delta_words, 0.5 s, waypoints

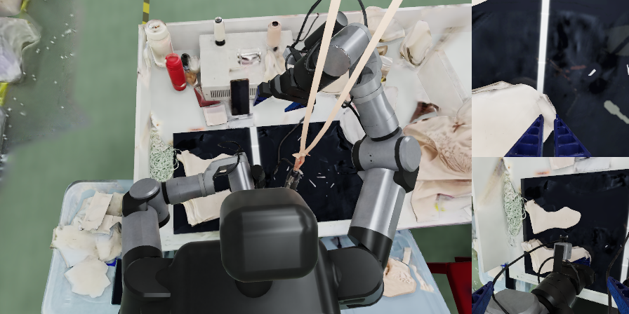R 87 793 497, -49 86 13, 87 48 10, 103. L 35 1163 378, 13 96 24, 97 -17 16, 11. Camera 1214, -1 92 40, 100 2 0

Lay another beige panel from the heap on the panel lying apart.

R away 1 tipaway 0 L left 6 up 11 near 1 tipaway 0 close 11
